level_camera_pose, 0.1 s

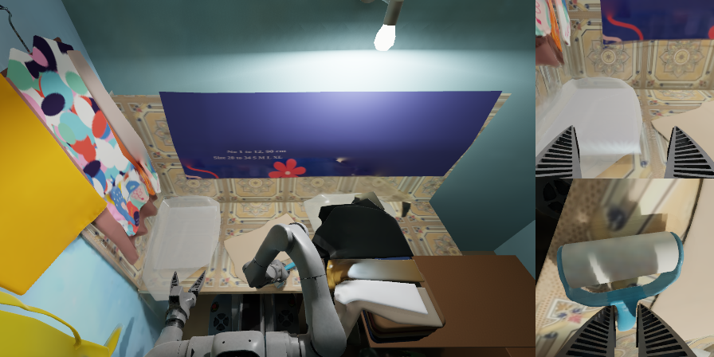R 92 1285 575, 36 81 46, -53 -22 81, 28. L -351 1107 474, -4 35 93, 100 1 4, 119. Camera 1320, 0 72 69, 100 0 0
R523821394536581546447478581028 L412777368496535593600501504119

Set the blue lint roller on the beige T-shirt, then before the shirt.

R524821395536581547447477581017
